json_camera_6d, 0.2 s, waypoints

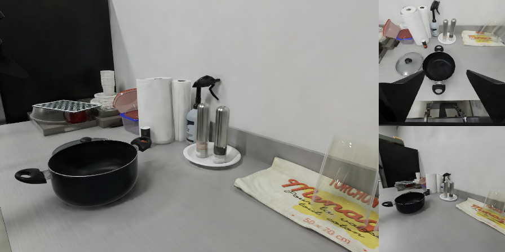R -362 -114 479, 54 48 69, 68 23 -70, 86. Camera 404, 3 -95 -31
{"arm": {"position": [-0.362, -0.114, 0.479], "rotation": [0.494, -0.845, 0.207, 0.680, 0.227, -0.697], "gripper": 0.086}}

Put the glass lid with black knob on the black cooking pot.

{"arm": {"position": [-0.369, -0.111, 0.514], "rotation": [0.494, -0.845, 0.207, 0.680, 0.227, -0.697], "gripper": 0.086}}
